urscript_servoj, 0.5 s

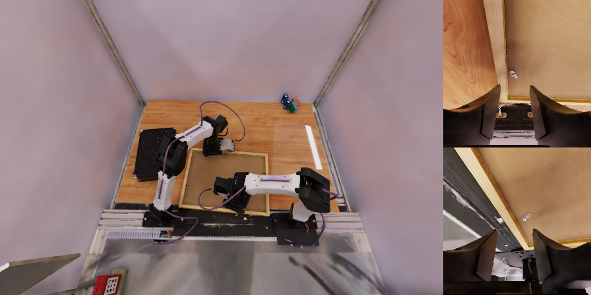R joints 75 95 62 -57 -4 9, 50 -64 54, -5 2 -100, 91 -41 -6, 56. L joints -33 123 98 -65 -2 60, 352 119 45, 2 2 -100, -100 5 -2, 46. Camera -167 14 959, 51 2 -86, 1 -100 -2
servoj([1.3118, 1.6564, 1.0814, -0.9991, -0.0633, 0.1609]) # right
rq_move(101) # right
servoj([-0.5774, 2.1528, 1.7177, -1.1336, -0.0345, 1.0442]) # left
rq_move(128) # left

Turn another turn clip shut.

servoj([1.3098, 1.6444, 1.0519, -0.9836, -0.0633, 0.1762]) # right
rq_move(98) # right
servoj([-0.5778, 2.1508, 1.7107, -1.1084, -0.0296, 1.0604]) # left
rq_move(123) # left
